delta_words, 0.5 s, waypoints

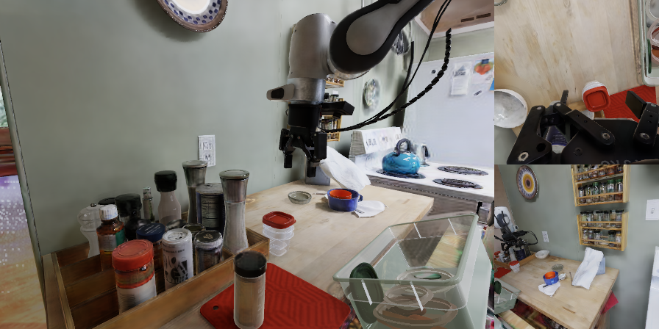R 128 133 559, -4 100 0, 42 2 -91, 88. Camera 318, 0 20 98, 100 -1 0

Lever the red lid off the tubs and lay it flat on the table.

R left 55 down 70 near 48 ccw 20 tipright 3
